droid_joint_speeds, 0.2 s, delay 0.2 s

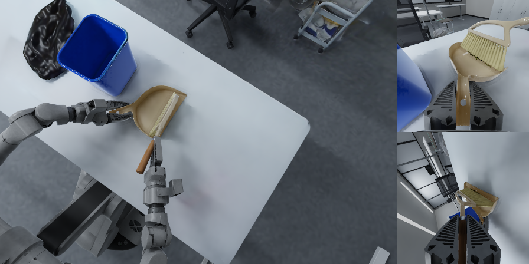R joints -104 -30 22 -136 153 -22 -25, 389 -139 168, 74 61 -28, -49 21 -85, 22. L joints 68 24 12 -144 0 72 -24, 438 78 27, 57 -40 -71, -60 -80 -3, 46. Camera 364 -351 1104, 15 10 -98, 56 -83 0

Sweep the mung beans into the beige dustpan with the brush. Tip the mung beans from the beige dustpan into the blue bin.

[-0.02, 0.10, 0.01, -0.54, -0.41, 0.38, -0.37, 1.00, 0.00, 0.00, 0.00, 0.00, 0.00, 0.00, 0.00, 0.64]
